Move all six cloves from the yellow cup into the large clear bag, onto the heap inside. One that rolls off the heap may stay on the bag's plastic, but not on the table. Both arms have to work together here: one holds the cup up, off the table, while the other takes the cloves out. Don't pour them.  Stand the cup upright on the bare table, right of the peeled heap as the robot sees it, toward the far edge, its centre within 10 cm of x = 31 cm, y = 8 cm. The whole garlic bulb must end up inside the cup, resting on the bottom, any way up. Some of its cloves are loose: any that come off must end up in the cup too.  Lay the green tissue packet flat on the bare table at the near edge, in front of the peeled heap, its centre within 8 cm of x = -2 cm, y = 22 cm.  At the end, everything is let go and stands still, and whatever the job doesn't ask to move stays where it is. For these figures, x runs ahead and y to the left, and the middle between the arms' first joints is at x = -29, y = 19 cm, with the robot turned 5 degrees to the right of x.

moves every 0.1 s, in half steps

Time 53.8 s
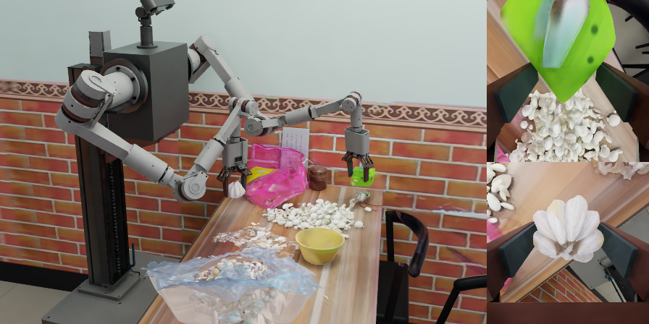C521 R499706709500600501418500443063e462676649 L611704742513598512567500426062e526658763

R547488391499480498490 L433496384500500500490
R543492392500482500490 L425498391e469508469
R547494395500482500490 L407500404e463524480
R553496395499482498490 L399500424
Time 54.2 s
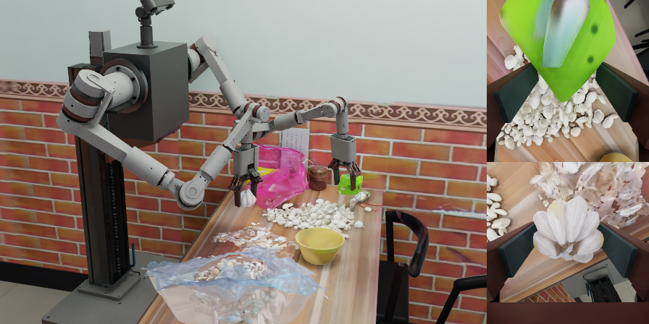C521 R507705689499600500427500432063e466674632 L596703723513598512567500426062e519659756

R559496401497482499490 L386502435
R565496405498482501490e508480448 L381502448e464546513
R575498415500484500490e510480464 L380502457e466546517
R581500425500488500490 L377502467
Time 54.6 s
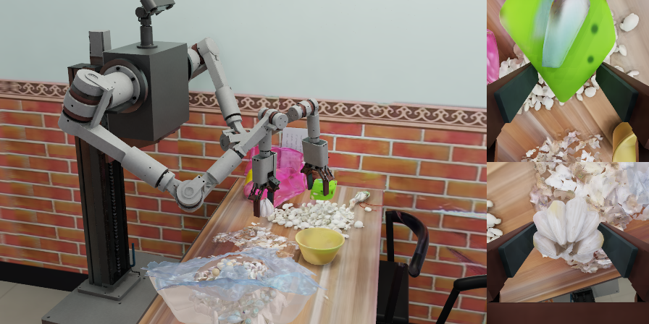C521 R524704668500600500439500421063e469668619 L568703710513598512567500426062e509669756

R589502435500490500490 L374504476
R597504445500490500490 L372506481e459540515
R600504452498488501490e534460517 L370508495e456542519
R600506454499488503490e535458532 L372508505
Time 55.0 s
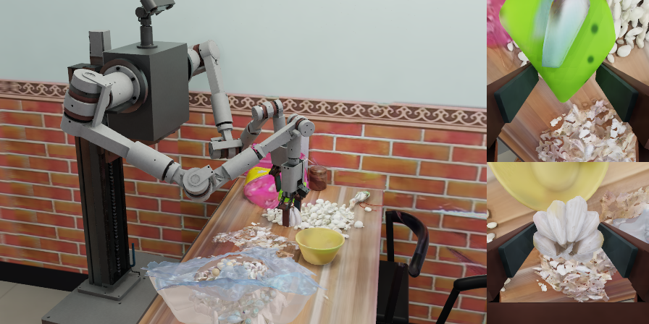C521 R545706655500600499447499415063e475659617 L540704708513598512567500426062e498678759

R590510467503492501490 L371512516
R583510471 L372514524e442544528
R563510479 L373516532e444542534
R542508487e520472535 L376514540
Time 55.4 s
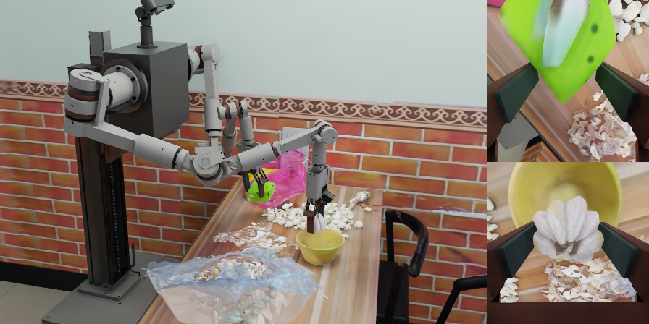C521 R562708649500600500449500414063e482650622 L513706714513598512567500426062e485687764

R521504494e509490529 L387532534
R504500505 L397548527
L430550519
L462548508
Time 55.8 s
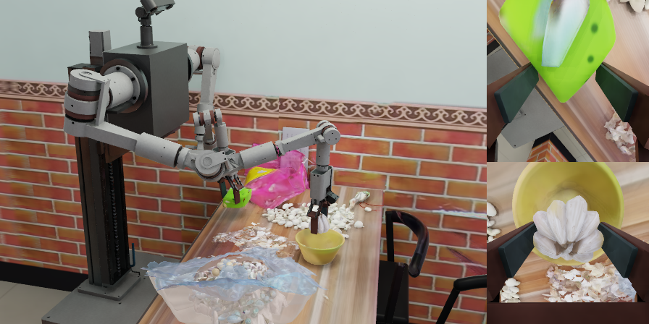C521 R563708649500600500449500414063e483649625 L495716719513599512567500426062e472694771

L484526504
L496506501
hold
hold
R503522497 L501520497499498498490
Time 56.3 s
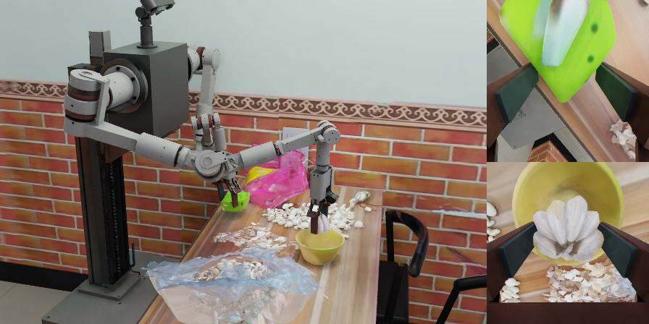C521 R564709649500600501449501414063e482649625 L494719719513599511567500426062e471696774

R504546494 L502540495497496499490
R500560496 L502540499
R499568498 L501532502
R498560501e489522521 L500518500502500499518
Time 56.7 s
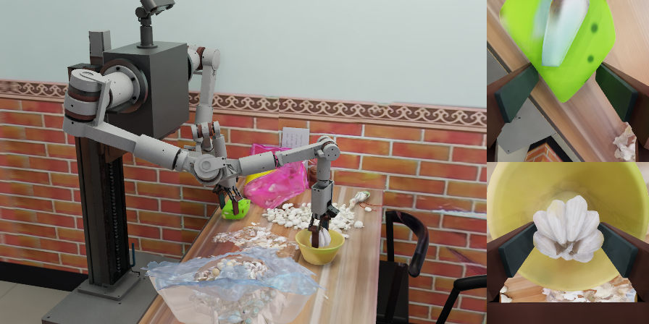C521 R565721648500600500449500414063e481652626 L494726719513599511568499427063e470697778

R496552501e491520522 L500504500500500500518e484500497
R497542503 L500500500500500500514e482500498
R498532501
R498516501498498501514 L493486494
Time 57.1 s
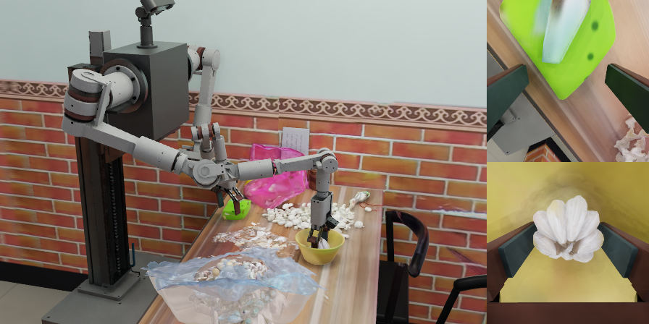C521 R564729648500600500449500414064e480655629 L494726719513598512569499427078e468697777

R498504501498498501511 L490470489
R500500500500500500508 L495450493493500505500
L502436499489500510500
R500478500 L518432513488498513500
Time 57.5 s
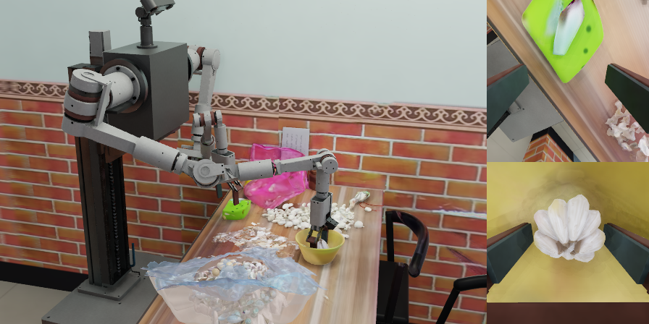C521 R564729649500600500449500414073e480655629 L493715719508599507569500427078e468695772

R500458500 L531430525486494514500
R502444499e504492505 L531444525489494510500
R502436499e507488508 L524460519490496508500
R503424501 L512480510495498504500
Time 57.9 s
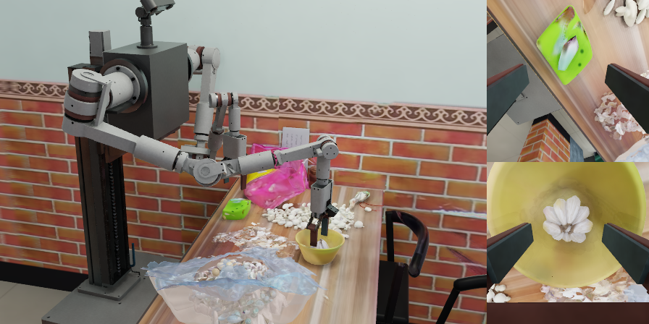C521 R564717649500600500449500414073e481653630 L499704724500600500571500430078e472693768

R503416501 L504494500
R504434500 Le518502508
R504452499 Le521502511
R502474499
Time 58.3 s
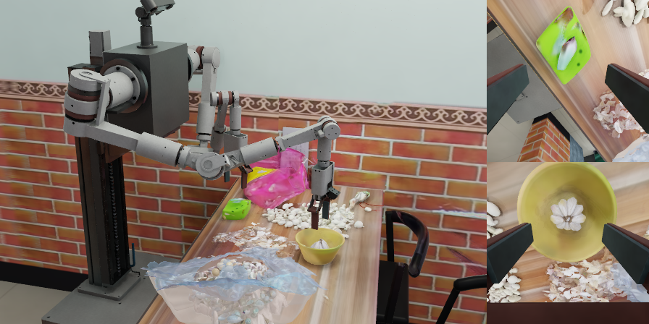C521 R564704649500600500450500414073e483648629 L499704723500600499571499430078e475693769

R502494499e501500508
hold
hold
hold
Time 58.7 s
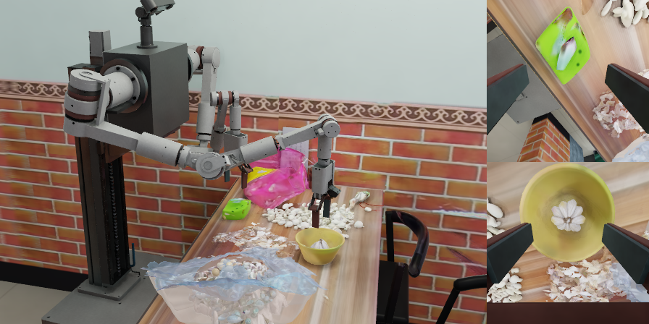C521 R565703648501600500449500414073e483648630 L499704723500600499571499429078e475693769

hold
hold
hold
hold
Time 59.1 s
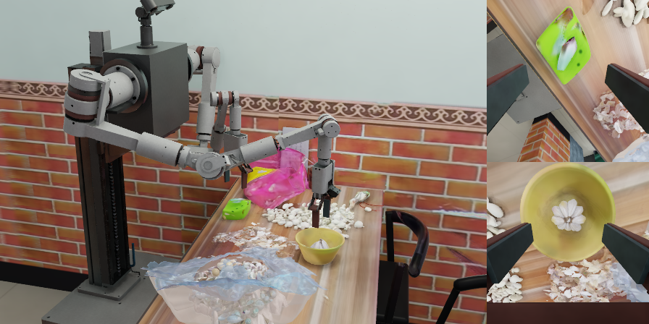C521 R565703648501600500449500414073e483648630 L499704723500600499571500429078e475693769

hold
hold
hold
hold
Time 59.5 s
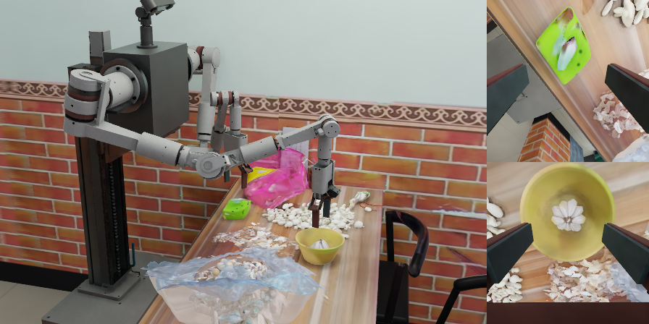C521 R565703648501600500449500414073e483648630 L499704723500600499571500429078e475693769

hold
hold
hold
hold
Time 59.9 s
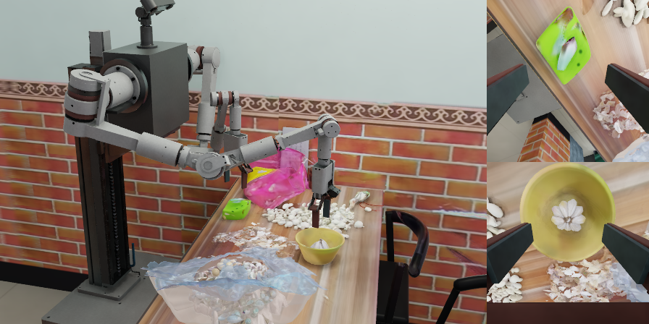C521 R565703648501600500449500414073e483648630 L499704723500600499571500429078e475693769

done
